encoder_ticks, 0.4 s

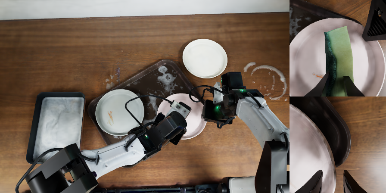R joints -2 90 49 -45 -14 11, 266 -214 44, 8 24 -97, -17 -95 -25, 28. L joints -59 97 49 2 -10 -17, 247 -101 76, 49 -49 -72, -62 -78 11, 17. Camera 32 21 894, 35 -1 -93, -3 -100 0
2029,3070,2607,1534,1893,2173,28,1378,3153,2607,2070,1936,1853,17

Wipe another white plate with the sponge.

2030,3092,2608,1540,1894,2174,29,1387,3151,2606,2070,1945,1861,0
